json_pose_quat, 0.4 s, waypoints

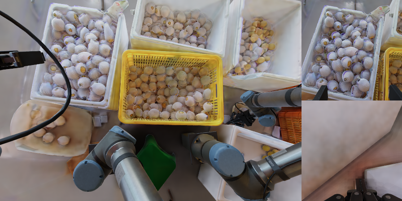R 94 -604 20, -33 49 -81, 88 47 -7, 0. L 375 333 721, 47 -1 -88, 1 -100 1, 88. Camera 198 42 1071, 11 -5 -99, -9 -99 4
{"right": {"position": [0.094, -0.604, 0.020], "rotation": [0.282, -0.496, -0.811, -0.131], "gripper": 0.000}, "left": {"position": [0.375, 0.333, 0.721], "rotation": [0.004, 0.971, 0.004, 0.241], "gripper": 0.088}}

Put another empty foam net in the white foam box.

{"right": {"position": [0.098, -0.603, 0.021], "rotation": [0.278, -0.486, -0.818, -0.131]}}
